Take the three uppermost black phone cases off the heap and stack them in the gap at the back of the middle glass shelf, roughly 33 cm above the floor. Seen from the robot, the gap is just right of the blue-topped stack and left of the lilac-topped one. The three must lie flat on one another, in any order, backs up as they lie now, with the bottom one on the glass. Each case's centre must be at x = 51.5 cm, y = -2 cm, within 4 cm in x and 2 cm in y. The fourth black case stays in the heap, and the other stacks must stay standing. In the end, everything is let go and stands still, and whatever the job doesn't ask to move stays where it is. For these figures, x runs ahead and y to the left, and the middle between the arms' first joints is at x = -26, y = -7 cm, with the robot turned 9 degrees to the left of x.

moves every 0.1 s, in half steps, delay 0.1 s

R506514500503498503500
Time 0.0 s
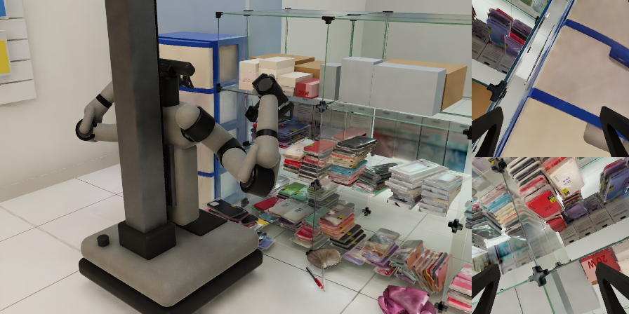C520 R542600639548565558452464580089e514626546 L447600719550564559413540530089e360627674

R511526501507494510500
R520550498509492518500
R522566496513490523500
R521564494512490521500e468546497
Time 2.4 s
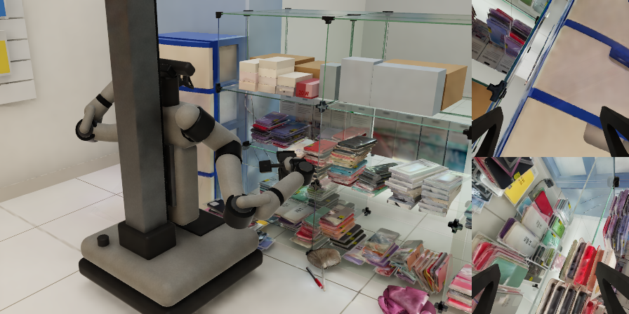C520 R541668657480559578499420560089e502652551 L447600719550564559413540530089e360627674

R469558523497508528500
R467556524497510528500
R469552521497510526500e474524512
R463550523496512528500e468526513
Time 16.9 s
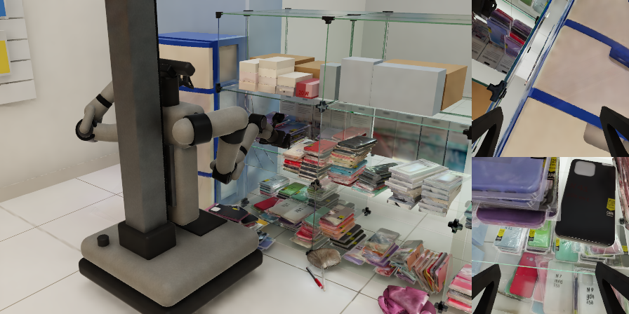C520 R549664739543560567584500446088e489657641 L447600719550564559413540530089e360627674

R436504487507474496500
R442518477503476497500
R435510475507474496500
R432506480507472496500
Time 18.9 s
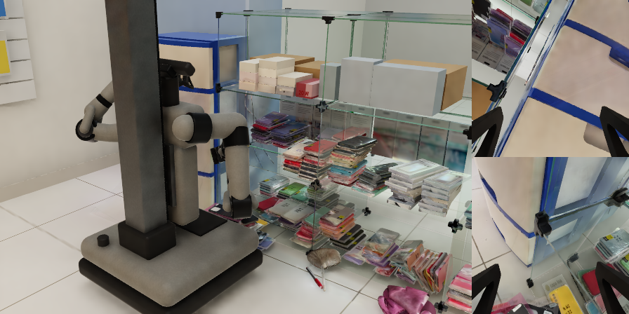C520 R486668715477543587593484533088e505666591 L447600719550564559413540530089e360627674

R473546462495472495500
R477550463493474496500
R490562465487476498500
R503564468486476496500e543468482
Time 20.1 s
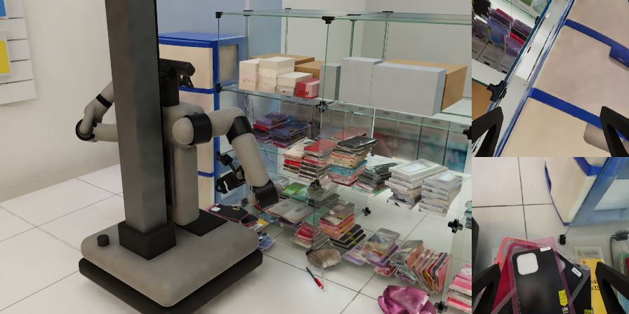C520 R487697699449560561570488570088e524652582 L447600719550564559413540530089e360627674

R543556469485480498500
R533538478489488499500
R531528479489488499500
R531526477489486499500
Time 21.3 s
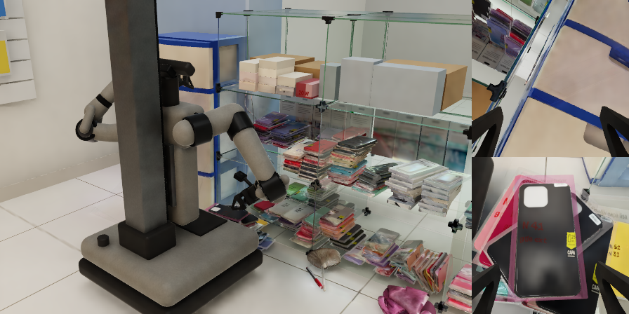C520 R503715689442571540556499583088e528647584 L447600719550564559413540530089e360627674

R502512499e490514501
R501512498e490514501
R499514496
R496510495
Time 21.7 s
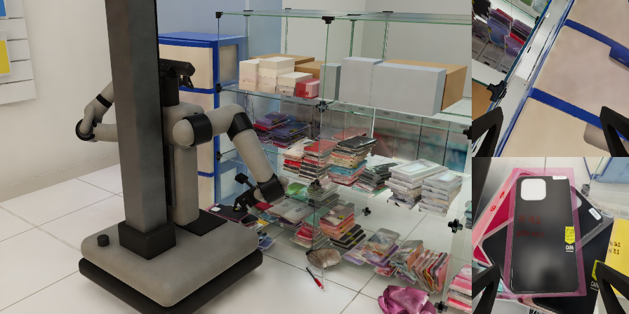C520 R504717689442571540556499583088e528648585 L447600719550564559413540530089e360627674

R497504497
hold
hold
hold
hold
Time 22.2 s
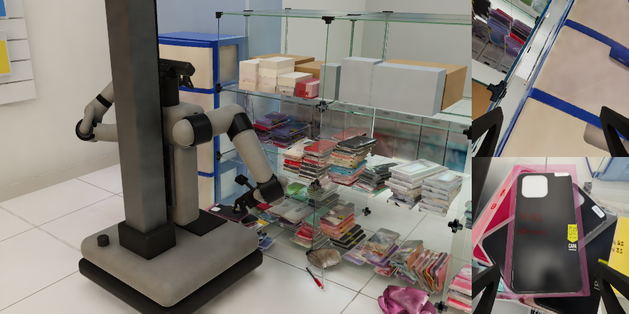C520 R503718689442571540556499583088e527649585 L447600719550564559413540530089e360627674

hold
hold
R498512501
R498526501
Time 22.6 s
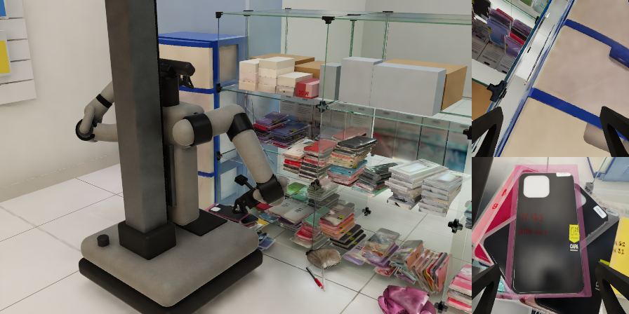C520 R503718689441571540555499583088e527649585 L447600719550564559413540530089e360627674

R497538497
R497538497
R500528500
R501520504
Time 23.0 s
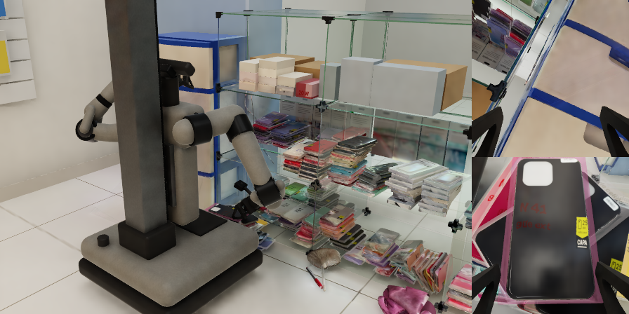C520 R503725688441571539555500584088e525652586 L447600719550564559413540530089e360627674

R503510503500502500465
R502504501500502500465
R502500501500502500475
R502500501500502500476
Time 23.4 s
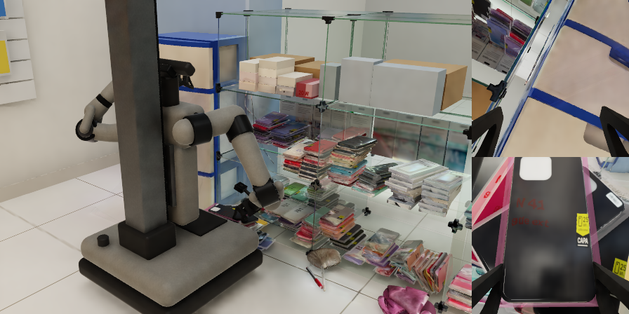C520 R503726688441571539555500584078e524653587 L447600719550564559413540530089e360627674

R502500501500502500477
R502500501500502500477
R502486501
R503472503
R502450506507500509490
R502436508511500516490
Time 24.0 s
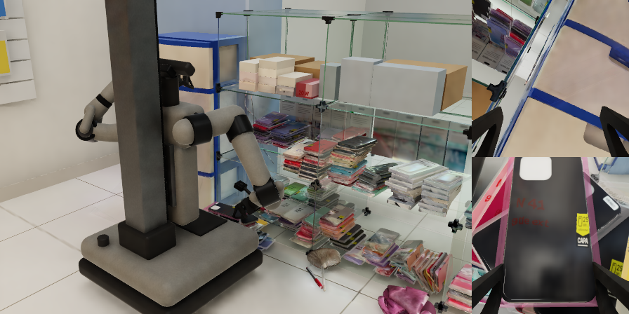C520 R502724689441570540556500583077e524652586 L447600719550564559413540530089e360627674

R503456503507498510490
R498484499e496504493
R497496497e495506495
R495498497
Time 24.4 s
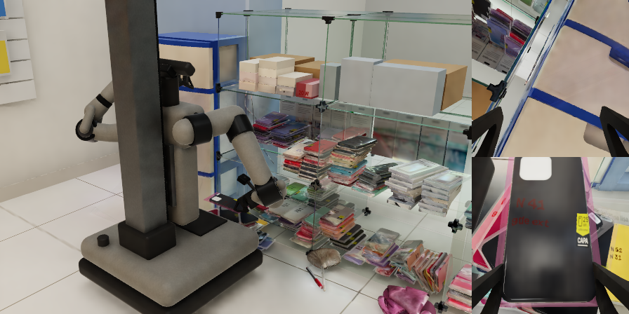C520 R504717690437565543556500583077e526651584 L447600719550564559413540530089e360627674

R494498500
R496498499
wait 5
R501496502504504501490
R502492506511506501490
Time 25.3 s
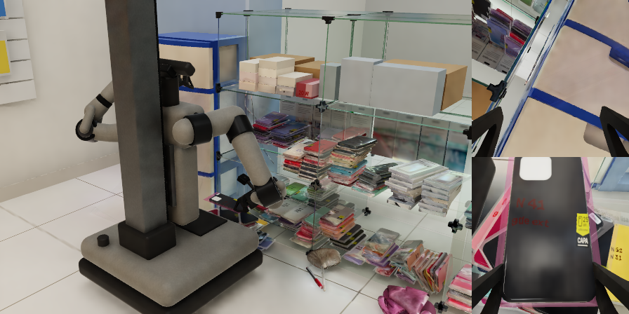C520 R503716689437565542555500583077e525651584 L447600719550564559413540530089e360627674

R503482510522512504490
R512476513530518504490
R507470509535522505490
R501468504535522505490
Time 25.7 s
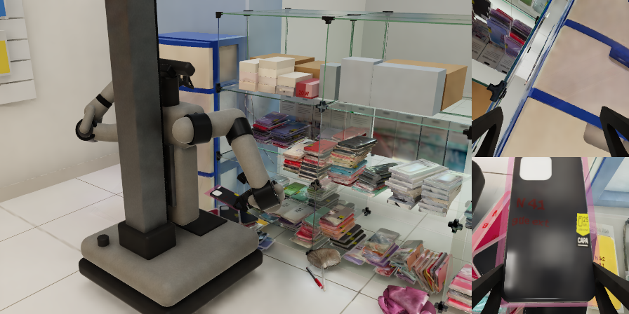C520 R503712692439556557561487578077e523653580 L447600719550564559413540530089e360627674

R499466496534522503490
R498462494535522500490
R491456492535524498490
R487456489534524496490
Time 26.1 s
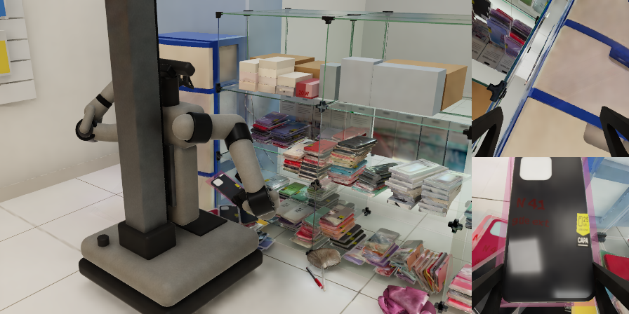C520 R502703692450536579572467561077e517655571 L447600719550564559413540530089e360627674

R485450492532526495490e456512456
R486446494529528494490e453514459
R486436502527530494490
R491434507525532493490
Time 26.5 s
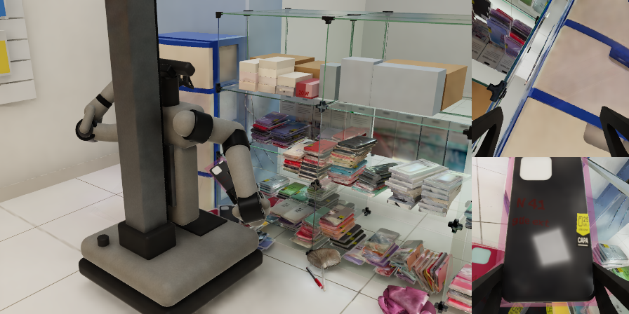C520 R499693691464521591578454542077e510656564 L447600719550564559413540530089e360627674

R506430515521536492490
R512426521519538495490
R521422536516540499490
R532422545513542502490
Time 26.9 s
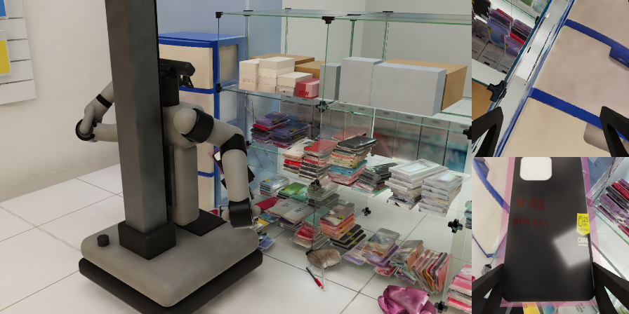C520 R499677696490509599583445513077e501661563 L447600719550564559413540530089e360627674

R544416558510542506490
R550414567507542509490
R555426563503536510490
R557438554501530510490
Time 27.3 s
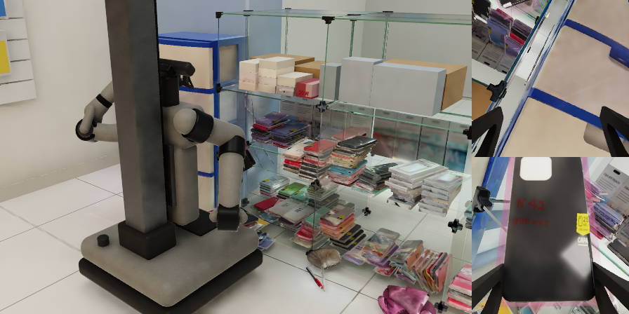C520 R505666706513508599586449493077e494667572 L447600719550564559413540530089e360627674

R555454547498524509490
R554464545497522511490
R560474543494524514490
R558478542494522514490
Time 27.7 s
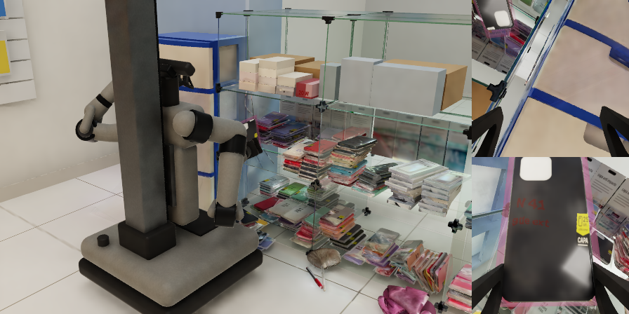C520 R517657715530512595587455478077e491671587 L447600719550564559413540530089e360627674

R559476539494520516490
R564480536493520519490
R559482533495520518490
R559482533496520522490
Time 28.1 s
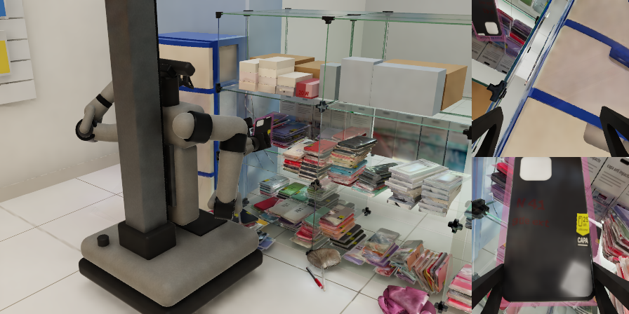C520 R530653722543521588587464466077e490672604 L447600719550564559413540530089e360627674

R565488531494522529490
R550488521495516520490
R540488522500516521490
R547504520497520528490
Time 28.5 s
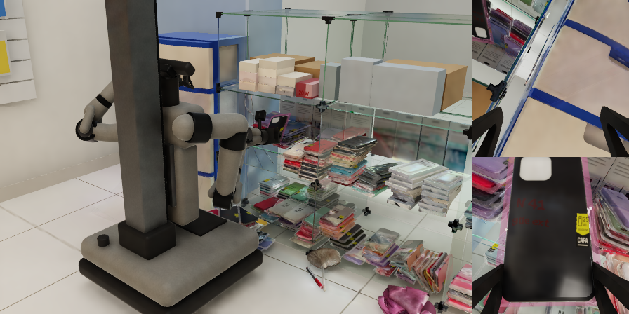C520 R540651726550530582587475457077e489669617 L447600719550564559413540530089e360627674

R554512516497528534490
R548504515501528531490
R535516515499526532490
R534526511496526530490
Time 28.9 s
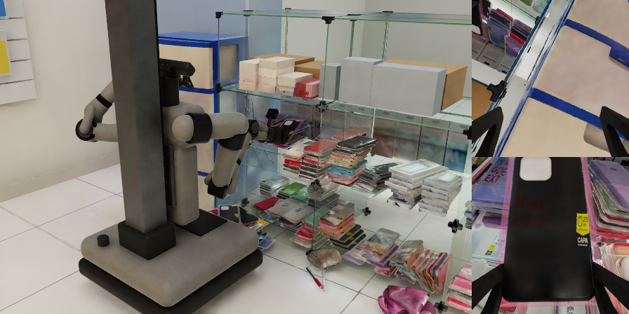C520 R551654729555544571580493441077e485663632 L447600719550564559413540530089e360627674

R534524524491520526490
R537522535485516521490
R541518542482512518490
R542516546484508517490
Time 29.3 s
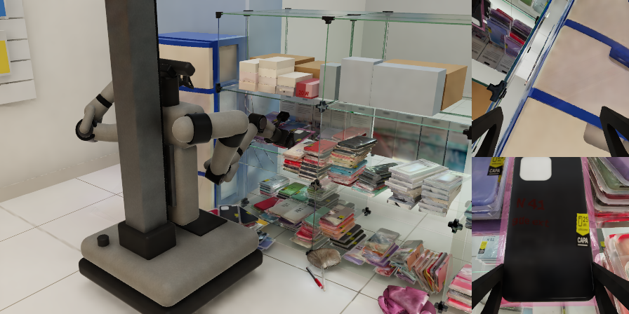C520 R557660733555558561574500433077e484656644 L447600719550564559413540530089e360627674

R529506529490506509490
R522504527491504507490
R525512528491504507490
R527512521491504507490
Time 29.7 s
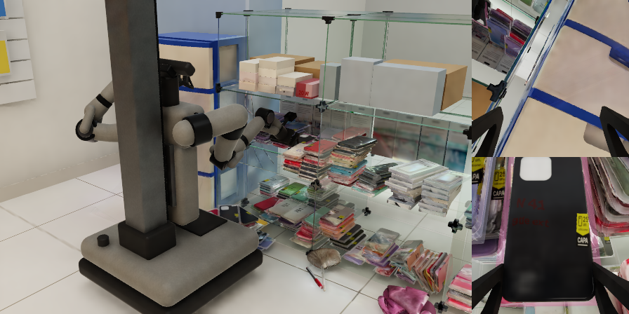C520 R563664739551567554572501430077e488646653 L447600719550564559413540530089e360627674

R519504522
R516504520496502501490
R514512513
R511506509e521484502
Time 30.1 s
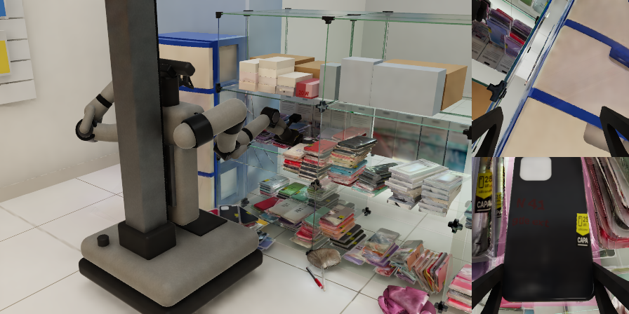C520 R567667743550570551571501429077e492638657 L447600719550564559413540530089e360627674

R509504508e521490500
R510508506
R511516501
R507514502
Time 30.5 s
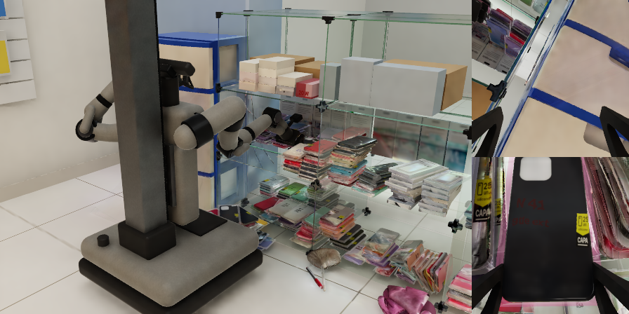C520 R568668745550570551571500429077e494636657 L447600719550564559413540530089e360627674

R505510503
R503510503
R502508499
R501506498
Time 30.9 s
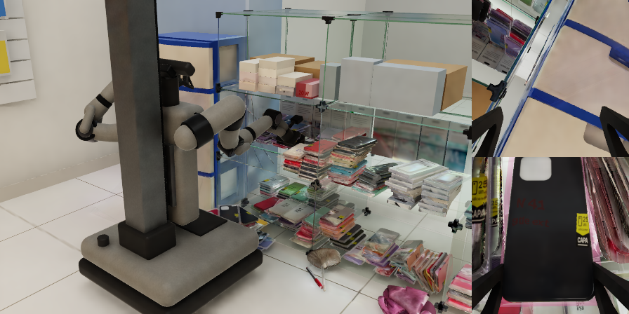C520 R569669745550570551571500430077e495635658 L447600719550564559413540530089e360627674

R501504498
R501504498
hold
R501504498
hold
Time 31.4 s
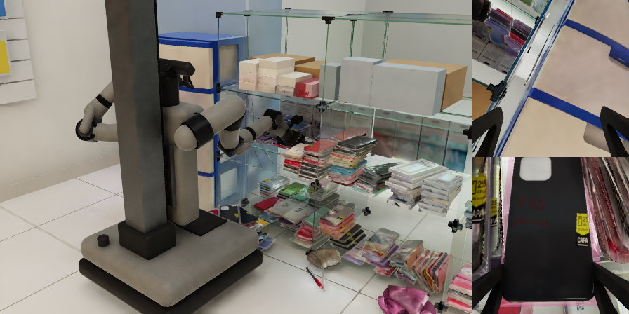C520 R569669745550570551571500429077e495635658 L447600719550564559413540530089e360627674

hold
hold
hold
hold
R500500500499500502514
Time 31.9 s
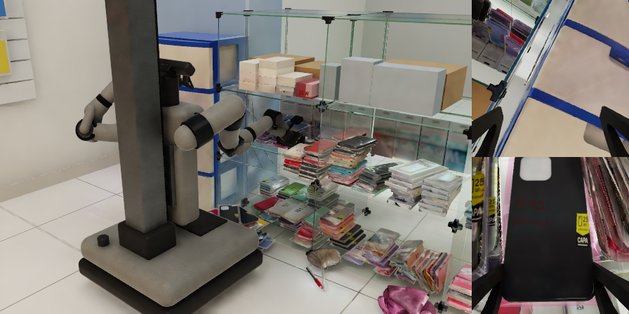C520 R569670745550570550571500429077e495635658 L447600719550564559413540530089e360627674

R500500500499500502506
hold
hold
hold
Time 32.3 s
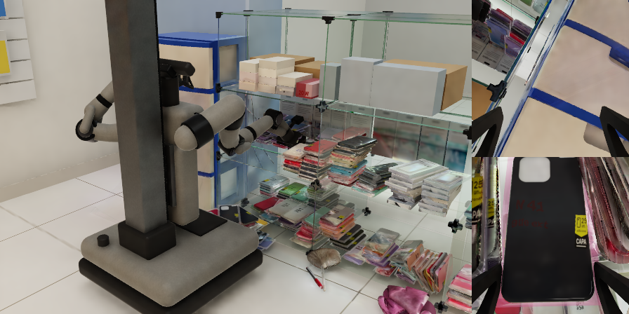C520 R570669745550571550570500429083e495635658 L447600719550564559413540530089e360627674

hold
R493492496
R488484493
R473468485503500497500
R460460476507502494500
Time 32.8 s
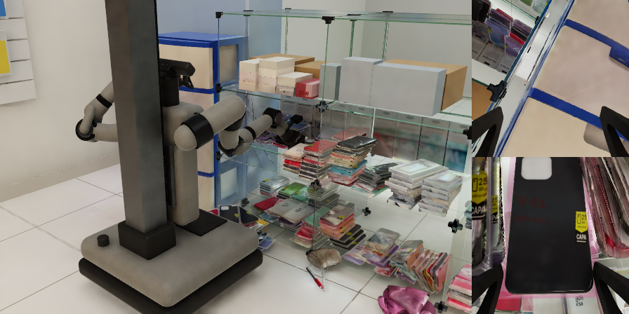C520 R568667744550571550571500429083e494637657 L447600719550564559413540530089e360627674

R447474475510492491500
R449492475512484490500
R447512475509474489507
R443526477507468488507
